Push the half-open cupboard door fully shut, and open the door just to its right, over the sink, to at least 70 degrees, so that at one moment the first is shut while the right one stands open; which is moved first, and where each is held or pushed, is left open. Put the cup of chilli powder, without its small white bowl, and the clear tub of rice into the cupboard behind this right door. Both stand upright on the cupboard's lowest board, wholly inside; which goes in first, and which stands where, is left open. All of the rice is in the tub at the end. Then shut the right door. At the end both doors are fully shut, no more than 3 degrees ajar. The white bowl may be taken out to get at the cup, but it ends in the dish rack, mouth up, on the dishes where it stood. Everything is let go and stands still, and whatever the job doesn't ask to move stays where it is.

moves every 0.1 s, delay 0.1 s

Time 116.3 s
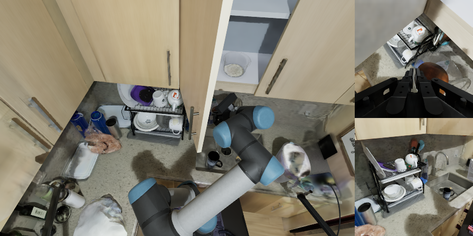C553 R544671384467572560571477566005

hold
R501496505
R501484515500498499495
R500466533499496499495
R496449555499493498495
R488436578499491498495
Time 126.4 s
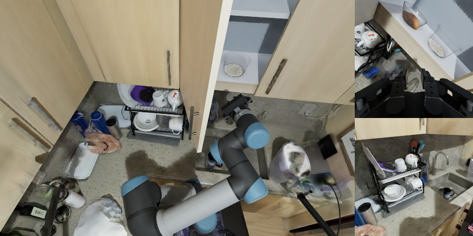C553 R562656393500543590575440529025

hold
R500504502
R499517507498496499500
R498536516495492497500
R493560528491487494500
R485585540488482491500
R472609550486477487500
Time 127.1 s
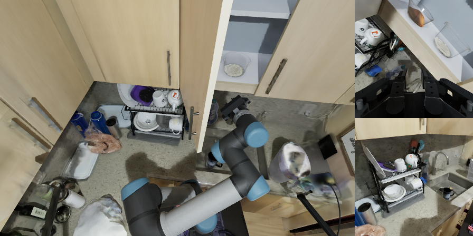C553 R562663396496546589572440535025

R474591541488481489500
R459607544488478487500
R442620543487476484500
R450598534490480487500
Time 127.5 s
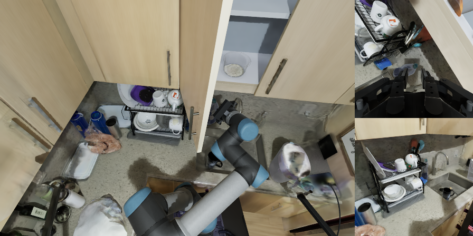C553 R555687406486556582558438553025

R432613531489477484500
R447584521492483488500
R430599517492479485500
R416610509492476483500
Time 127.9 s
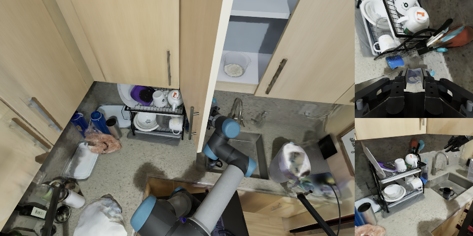C553 R541712414480565573540437567025

R430590505493480486500
R420596496493478484500
R418594487494478484500
R418592479495479483500
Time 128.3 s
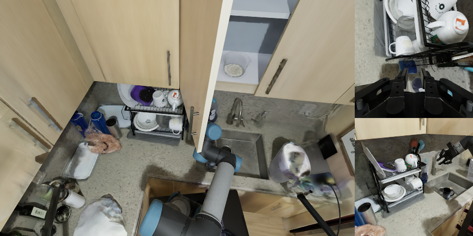C553 R523735415476572566519437575025

R425582476496480485500
R442563477497485488500
R461542483498490492500
R478525489499494495500
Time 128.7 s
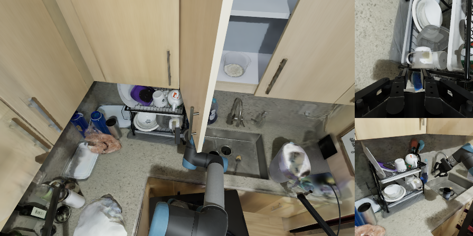C553 R505755410475577559499439579025

R489513494500497497500
R495507497
R498503499
R499502500
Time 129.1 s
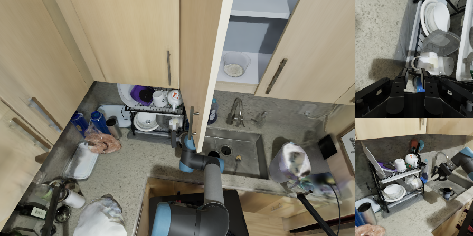C553 R501759408476578558494439579025

hold
hold
hold
hold
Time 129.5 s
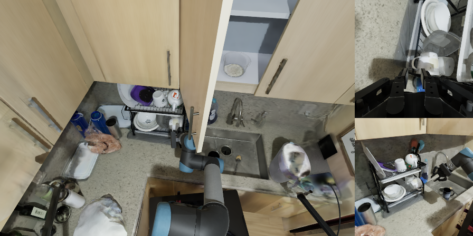C553 R501760408476578558493439579025

R501497501501500499500
R502490506504500496500
R504478513509501491500
R505462522516501485500
R505442529523503479500
R504421533530505476500
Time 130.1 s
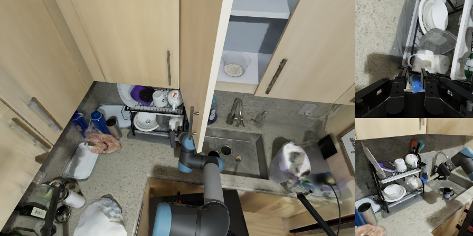C553 R502756410481575563489435575025

R502400533536508474500
R499381527542511475500
R495366516547515478500
R495392508537512485500
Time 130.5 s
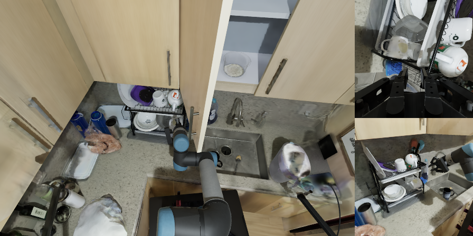C553 R502735418499557582478420555025

R494386495539514490500
R494384481540516494500
R495379468543518499500
R497381454545519503500
